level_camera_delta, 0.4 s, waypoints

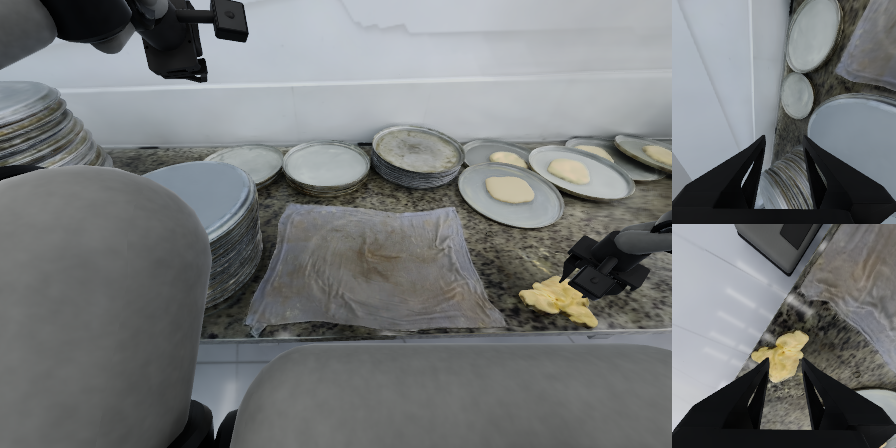R 490 466 271, -3 100 -2, -58 0 82, 39. L -237 118 496, -6 64 77, 15 77 -62, 46. Base. Camera 609, 0 72 70, 100 1 0

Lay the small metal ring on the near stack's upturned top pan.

R500500500500500500499 L500500500500500500499 B520501501
